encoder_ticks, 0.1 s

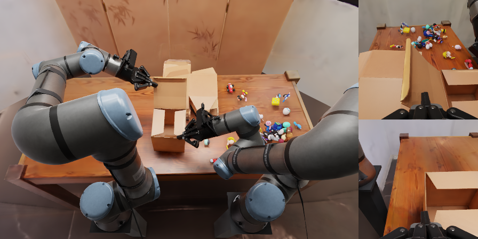R joints -47 -90 -155 19 127 -31, 266 4 160, 1 82 -57, 100 -1 0, 1. L joints -67 -94 -109 -98 42 129, 480 118 243, -3 -82 -57, -100 5 -1, 0. Camera -159 7 983, 53 0 -85, 1 -100 0
1516,1025,286,2270,3489,1691,1,1281,982,809,928,2525,3515,0

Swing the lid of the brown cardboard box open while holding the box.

1516,1025,286,2270,3489,1691,0,1279,975,812,934,2524,3512,0
